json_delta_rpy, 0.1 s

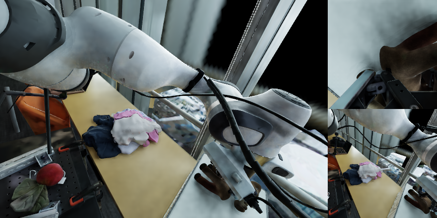R 687 -403 178, 11 0 -99, 27 96 3, 49. Camera 310 -425 578, 60 62 -51, 78 -59 21

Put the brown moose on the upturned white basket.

{"arm": {"position": {"x": 0.0, "y": -0.4, "z": -3.1}, "grip": 0.12}}
